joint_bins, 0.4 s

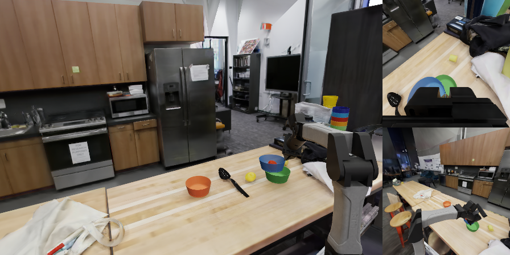R joints -30 97 90 -35 1 18, 399 -221 122, 63 -39 -67, -67 -71 -22, 0. Camera -213 547 572, 87 -41 -29, -44 -90 -6

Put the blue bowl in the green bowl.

113 134 126 135 121 122 0
